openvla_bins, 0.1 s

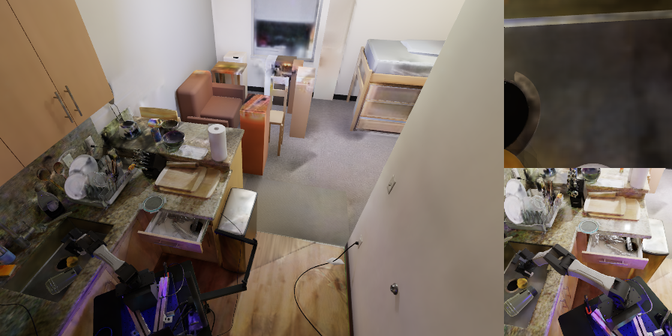R -1190 574 1765, -68 41 61, 25 -65 72, 74. Camera 1499, 0 -73 -68

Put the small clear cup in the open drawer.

126 128 129 128 127 128 255
